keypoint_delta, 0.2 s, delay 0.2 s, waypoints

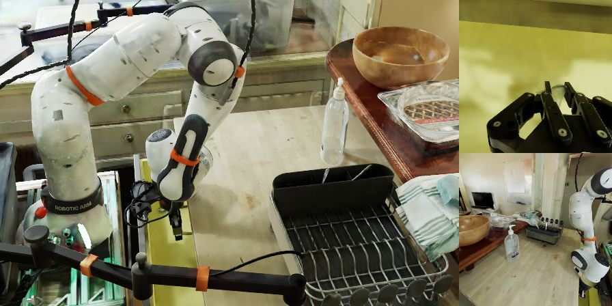R -153 1172 1242, 9 100 -3, -21 5 98, 23. Camera 1007, 0 58 82, 100 0 0

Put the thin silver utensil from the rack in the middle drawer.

R489503504479502531490498487
